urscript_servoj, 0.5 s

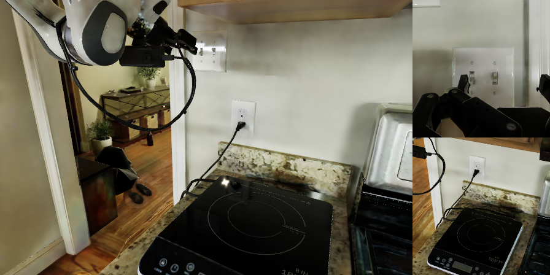R joints -6 3 0 -130 5 202 -4, 712 -90 397, 92 -13 -37, 14 99 0, 84. Camera 60 -442 386, 87 37 -32, 39 -92 1
servoj([-0.1019, 0.0565, -0.0049, -2.2725, 0.0869, 3.5249, -0.0664])
rq_move(0)

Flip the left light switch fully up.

servoj([-0.1304, 0.1989, 0.0061, -2.1490, 0.0465, 3.5414, -0.0373])
rq_move(158)
